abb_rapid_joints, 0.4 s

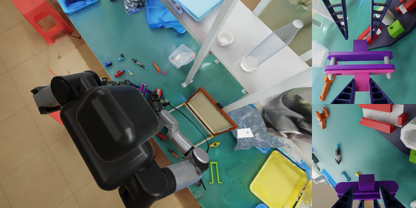R joints -54 -30 87 -106 -7 31 74, 250 168 83, 27 73 -62, -60 -38 -71, 36. L joints 45 31 -6 -113 133 24 -97, 215 233 73, 79 -45 -42, -60 -38 -71, 20. Camera 118 -109 1044, 13 19 -97, 81 -58 0
T_ROB_R: MoveAbsJ [-54.2,-29.9,87.4,-106.4,-6.7,30.7,74.0], vmax, fine, tool0;
T_ROB_R: g_MoveTo 36.3;
T_ROB_L: MoveAbsJ [45.5,31.2,-5.8,-113.1,132.6,24.2,-97.4], vmax, fine, tool0;
T_ROB_L: g_MoveTo 19.5;

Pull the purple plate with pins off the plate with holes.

T_ROB_R: MoveAbsJ [-54.5,-28.9,87.6,-104.6,-6.9,29.9,73.9], vmax, fine, tool0;
T_ROB_R: g_MoveTo 36.5;
T_ROB_L: g_MoveTo 0.0;
